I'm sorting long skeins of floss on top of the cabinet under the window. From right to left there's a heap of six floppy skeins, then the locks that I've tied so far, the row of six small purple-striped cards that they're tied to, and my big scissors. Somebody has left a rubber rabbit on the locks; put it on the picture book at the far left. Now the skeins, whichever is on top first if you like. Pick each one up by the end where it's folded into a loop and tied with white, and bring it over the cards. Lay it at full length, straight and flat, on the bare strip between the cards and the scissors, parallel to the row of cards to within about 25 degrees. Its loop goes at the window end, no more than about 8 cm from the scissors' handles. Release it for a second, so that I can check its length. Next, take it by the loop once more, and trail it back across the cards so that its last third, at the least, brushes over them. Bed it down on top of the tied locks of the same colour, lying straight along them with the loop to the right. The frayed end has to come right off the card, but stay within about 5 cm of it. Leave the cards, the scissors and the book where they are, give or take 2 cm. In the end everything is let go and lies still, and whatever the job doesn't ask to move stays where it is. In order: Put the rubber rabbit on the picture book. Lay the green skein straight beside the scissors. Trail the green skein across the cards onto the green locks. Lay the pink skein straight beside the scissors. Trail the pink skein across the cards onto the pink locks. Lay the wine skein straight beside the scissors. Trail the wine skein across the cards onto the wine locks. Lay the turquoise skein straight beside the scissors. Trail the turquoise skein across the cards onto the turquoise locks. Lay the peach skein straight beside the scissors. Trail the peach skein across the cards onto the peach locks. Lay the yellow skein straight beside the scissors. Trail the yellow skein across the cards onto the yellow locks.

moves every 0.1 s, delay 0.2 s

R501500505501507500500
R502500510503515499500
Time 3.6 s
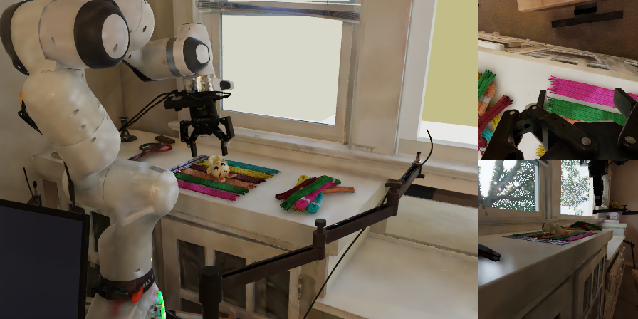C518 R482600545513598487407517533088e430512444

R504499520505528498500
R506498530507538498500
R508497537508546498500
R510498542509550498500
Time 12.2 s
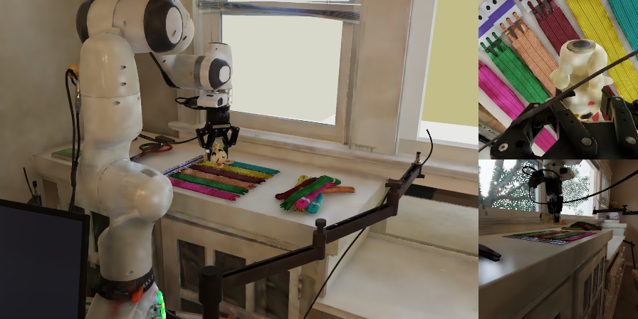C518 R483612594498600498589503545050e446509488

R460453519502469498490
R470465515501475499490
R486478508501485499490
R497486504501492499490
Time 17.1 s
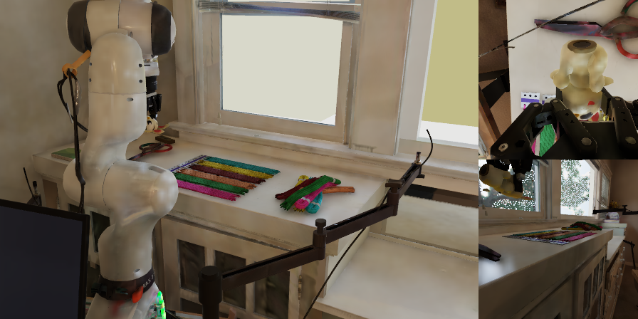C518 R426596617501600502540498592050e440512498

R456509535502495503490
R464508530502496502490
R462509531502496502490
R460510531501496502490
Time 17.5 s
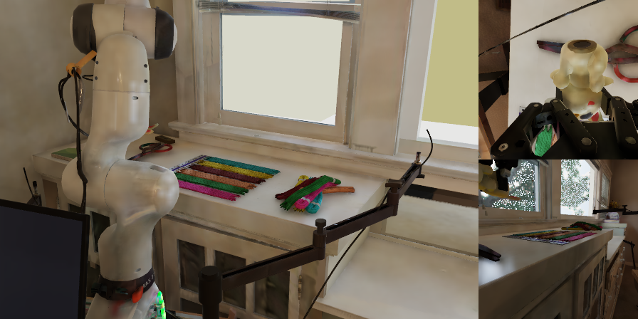C518 R416597622500600503534497594050e440514503

R454510534501495502490
R463509529501497503490
R461510528500496503490
R460510528500496502490
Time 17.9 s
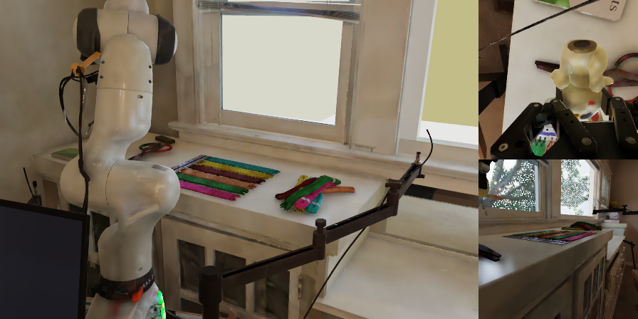C518 R405598627500600504528496596049e439517509

R455510530500495502490
R463510524499497501490
R462511524499496501490
R461512525499496501490
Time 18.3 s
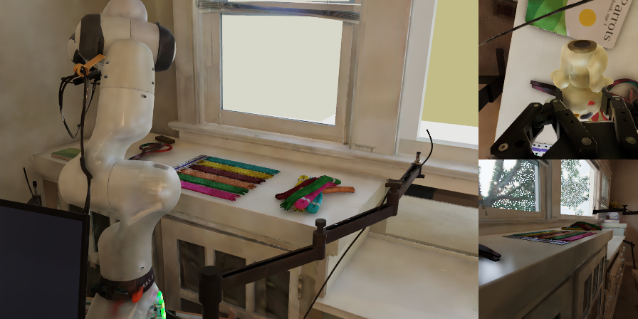C518 R395600632499600506522494597049e438521516

R455512528499495501490
R464511523498497501490
R463516523498497501490
R463520525498496501490
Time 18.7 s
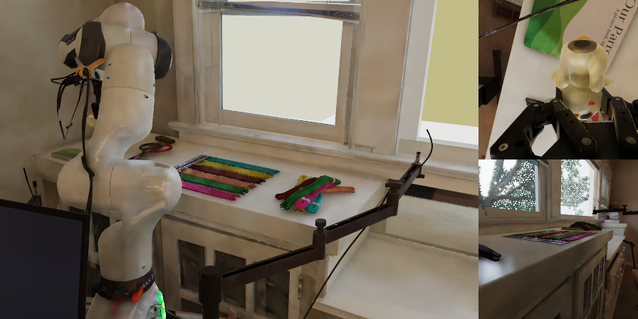C518 R385601637498600507516493598049e434527522

R458524527498495500490
R467521522498497500490
R470531520497497500490
R476536518497498499490
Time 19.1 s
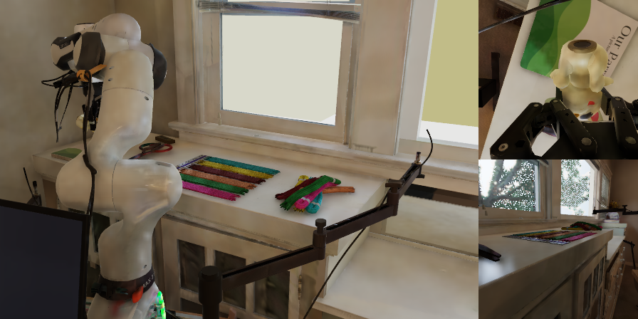C518 R375603642498600507511493599049e430533529

R479538517496498499490
R482536515497498499490
R486533512497498499490
R490530510497498499490
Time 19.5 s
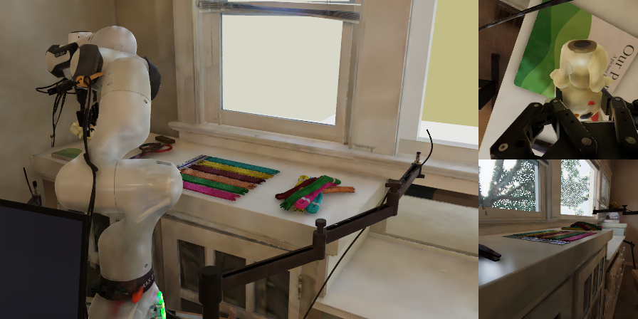C518 R368611645498600505509495600050e426541534

R493526507497499498490
R495523506498499498490
R495521505
R495520504
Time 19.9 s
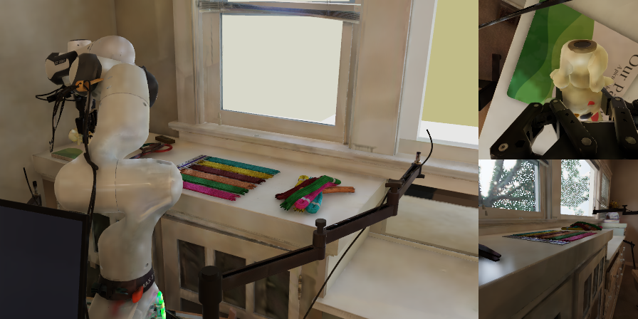C518 R366617646498600503508497600050e423547538

R496520504498499498490
R496520504
R496520504
R496517504
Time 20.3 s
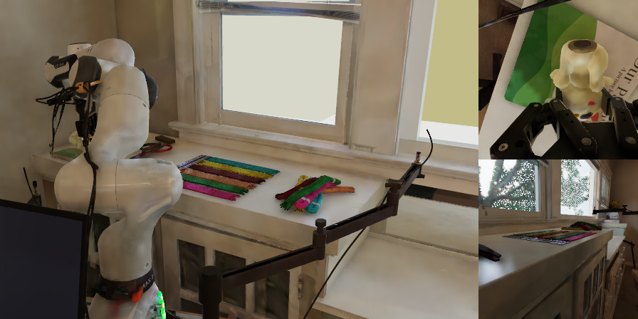C518 R366620647499600502507498600050e423548539

R496514504
R496512504499499499530
R496511504499499499530
R496511503499499499530
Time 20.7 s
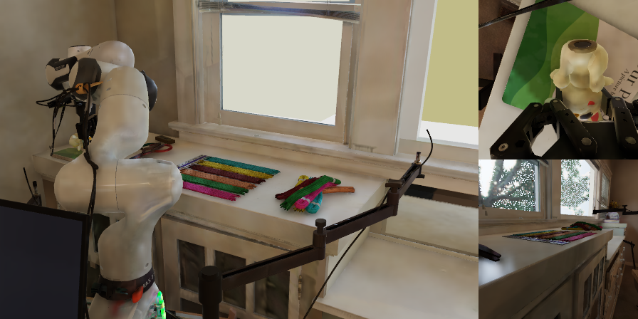C518 R366621647499600501507499600050e422550539

R496510502499499499523
R496508502499500500514
R498504501499500500505
hold
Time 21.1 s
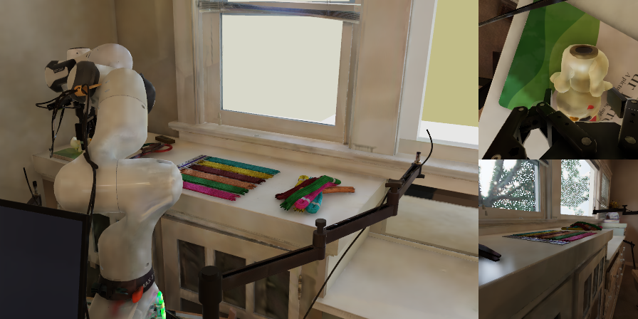C518 R365624647500600501507499600077e421552540

R501498500
R501497499
R501498499
R500500498
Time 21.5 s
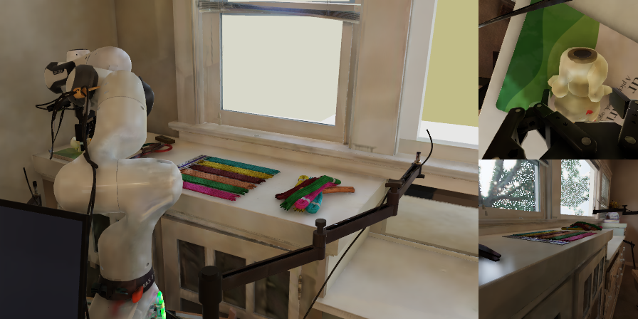C518 R365625648500600500507500600079e420554541

R500500498
R500500498
R500500498
R500500498
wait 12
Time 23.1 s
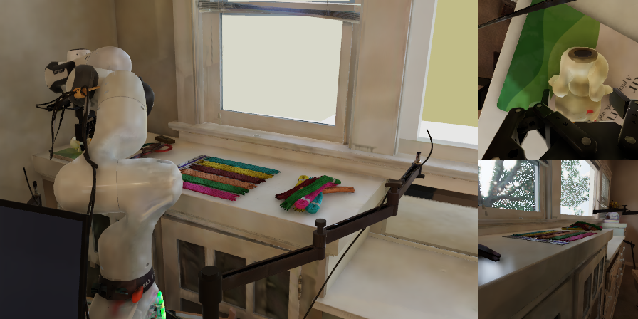C518 R365625648500600500507500600079e420554540

hold
hold
hold
hold
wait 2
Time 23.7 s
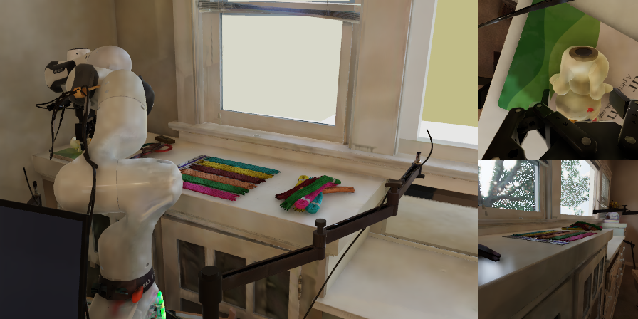C518 R365624647500600500507500600079e420553540

hold
R499488501502499501500
R499474501503498501500
R501450501506497502500
R502431499508495503500
R520425491507493503500
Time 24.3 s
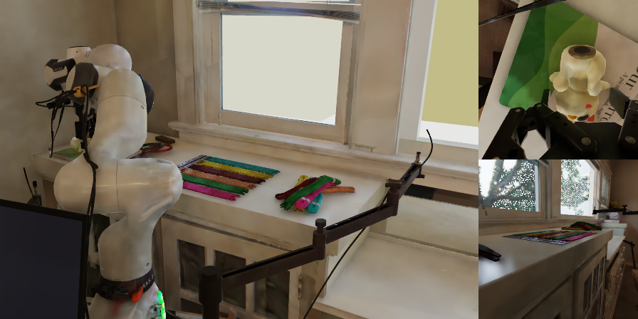C518 R365621648499600501506499600079e421551539

R537427483506491502500
R560451474503491500500
R576473468501491499500
R584493464499491498500
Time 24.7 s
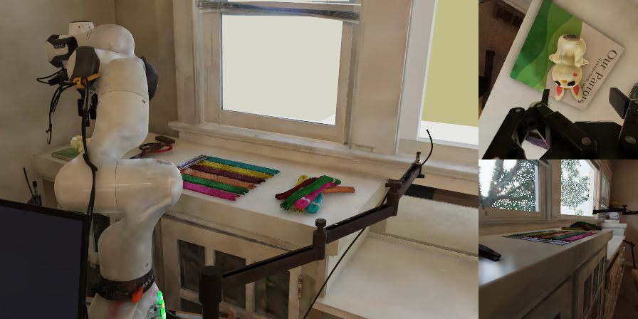C518 R371599647496600508499492600079e426539533

R586503461498490497500
R584505460498490497500
R581503460499490497500
R580500461500490497500
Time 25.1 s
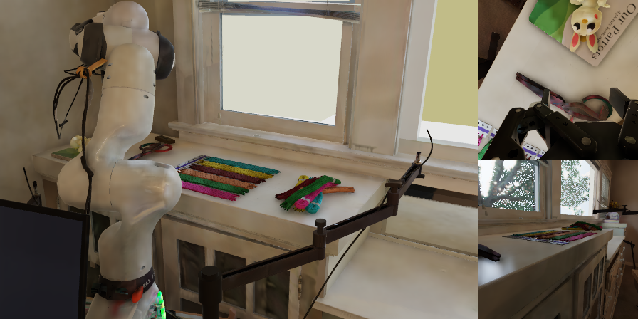C518 R397594638496600505490495599079e437525520

R580498463500490497500
R580497464500490498500
R580496466500490498500
R579496468501490498469
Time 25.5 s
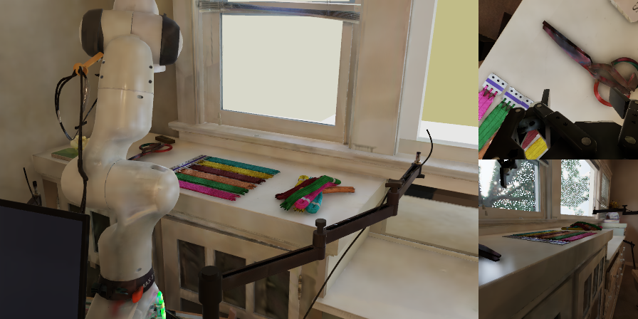C518 R423595626498600500481499598079e443517508

R578497470501489498469
R577498471502489499472
R576498473503489499482
R577499474503489499492
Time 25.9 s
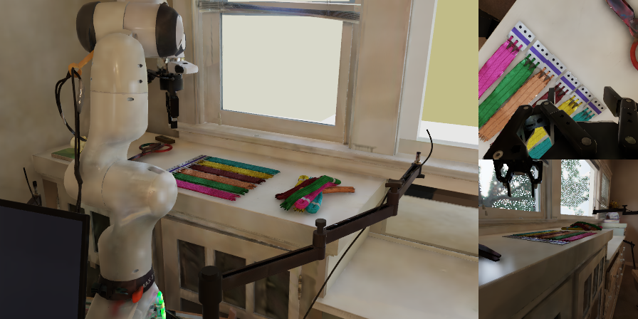C518 R450595615499600497473502596062e444512498

R577499475503488499500
R577499476503488499500
R577498477503488499500
R577498478503488499500
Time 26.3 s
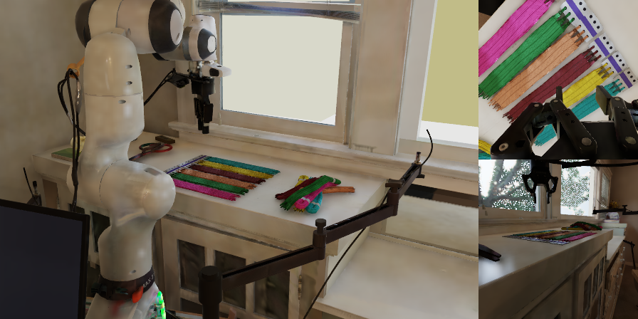C518 R476596604499600497465503594049e446510491

R577498479503488499500
R578499481503488499500
R579500482503488499500
R581502484503488499500
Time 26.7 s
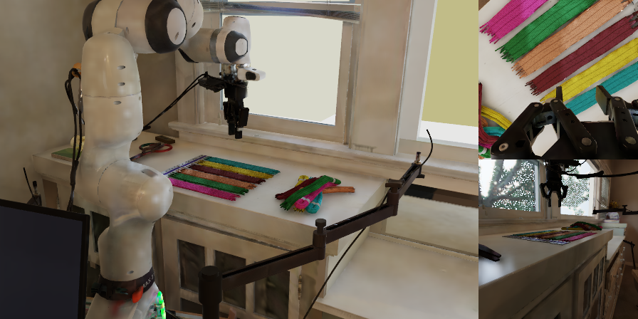C518 R501597593499600497457502590049e449510488

R583505487502488499500
R585509490502488498500
R588511493501488498500
R589515494501488498500
